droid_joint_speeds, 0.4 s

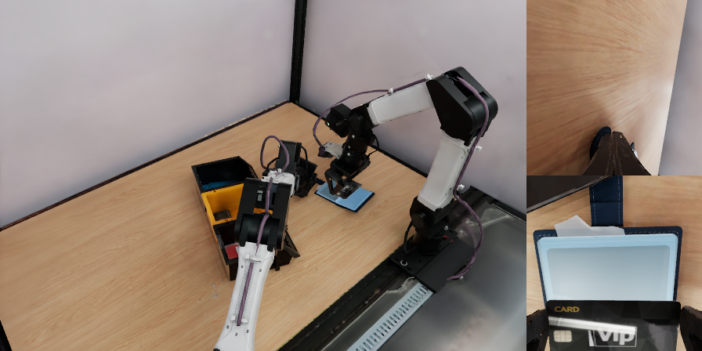R joints -2 88 49 -42 -2 -10, 276 -308 36, 16 3 -99, 14 -99 -1, 85. L joints -52 158 126 -2 22 -74, 368 -288 13, 17 -84 -52, 6 -52 85, 0. Camera -245 431 796, 58 -50 -64, -65 -76 0

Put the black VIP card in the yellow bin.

[0.00, -0.02, 0.00, -0.02, 0.00, 0.00, 0.13, 0.00, 0.01, 0.02, -0.02, -0.01, 0.01, 1.00]
